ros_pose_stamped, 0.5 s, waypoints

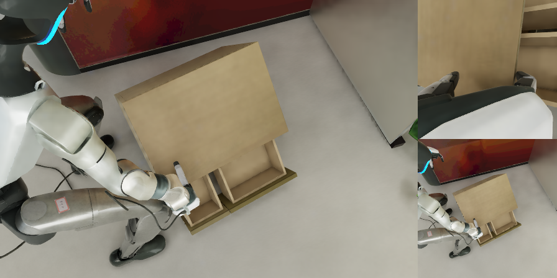R 182 -214 279, 66 68 -30, -5 -36 -93, 95, tips -14 76 181, -10 189 173, -18 119 111, -38 113 100, -60 114 95. L 309 278 545, -14 -22 -97, 97 17 -18, 99, tips -3 71 183, -7 188 180, 3 113 110, 24 115 104, 44 119 101. Camera -76 -529 1346, 34 28 -90, 61 -79 -1
right_pose: {position: {x: 0.1817, y: -0.2140, z: 0.2794}, orientation: {x: -0.775, y: 0.222, z: -0.279, w: 0.521}}
right_gripper: {position: 0.0950}
right_thumb: {thumb_x: -0.0138, thumb_y: 0.0761, thumb_z: 0.1814}
right_index: {index_x: -0.0101, index_y: 0.1886, index_z: 0.1734}
right_middle: {middle_x: -0.0179, middle_y: 0.1187, middle_z: 0.1108}
right_ring: {ring_x: -0.0375, ring_y: 0.1125, ring_z: 0.0998}
right_little: {little_x: -0.0597, little_y: 0.1136, little_z: 0.0948}
left_pose: {position: {x: 0.3093, y: 0.2778, z: 0.5448}, orientation: {x: 0.631, y: 0.765, z: -0.130, w: 0.015}}
left_gripper: {position: 0.0990}
left_thumb: {thumb_x: -0.0031, thumb_y: 0.0709, thumb_z: 0.1825}
left_index: {index_x: -0.0072, index_y: 0.1875, index_z: 0.1798}
left_middle: {middle_x: 0.0034, middle_y: 0.1130, middle_z: 0.1102}
left_ring: {ring_x: 0.0239, ring_y: 0.1154, ring_z: 0.1040}
left_little: {little_x: 0.0442, little_y: 0.1195, little_z: 0.1011}

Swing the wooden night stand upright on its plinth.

right_pose: {position: {x: 0.1875, y: -0.1919, z: 0.2714}, orientation: {x: -0.776, y: 0.218, z: -0.274, w: 0.525}}
left_pose: {position: {x: 0.3088, y: 0.2777, z: 0.5448}, orientation: {x: 0.632, y: 0.764, z: -0.129, w: 0.018}}
